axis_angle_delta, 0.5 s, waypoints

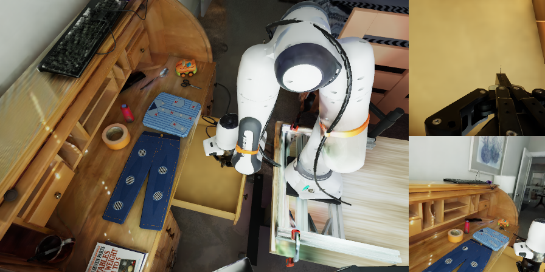R 327 -15 125, 0 0 -100, -92 38 0, 1. Camera 315 458 1109, 11 -52 -85, -98 -20 0

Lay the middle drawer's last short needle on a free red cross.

position: -0.7 0.1 1.1; rotation: 0.09 0.55 -0.83 1.2; gripper: 0.0
